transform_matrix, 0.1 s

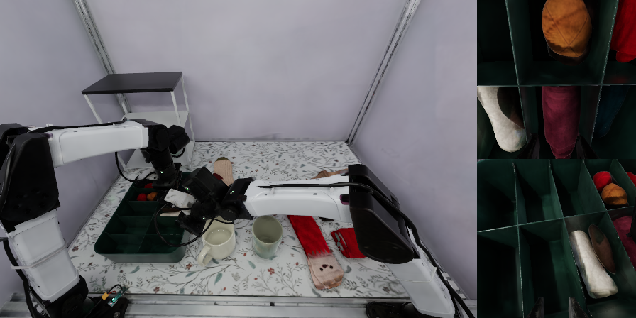R 207 191 93, 13 74 -66, 98 -18 0, 21. L 322 246 90, 4 1 -100, 100 1 4, 31. Camera -90 7 580, 77 2 -64, 2 -100 -1
right matrix: 0.118 0.984 0.132 0.207 0.653 -0.177 0.736 0.191 0.748 -0.001 -0.664 0.093; gripper: 0.021
left matrix: -0.010 0.999 0.037 0.322 1.000 0.009 0.012 0.246 0.011 0.038 -0.999 0.090; gripper: 0.031

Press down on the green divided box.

right matrix: 0.140 0.981 0.135 0.207 0.671 -0.194 0.716 0.185 0.728 -0.010 -0.685 0.082; gripper: 0.020
left matrix: -0.006 0.999 0.032 0.322 1.000 0.006 0.014 0.246 0.014 0.032 -0.999 0.088
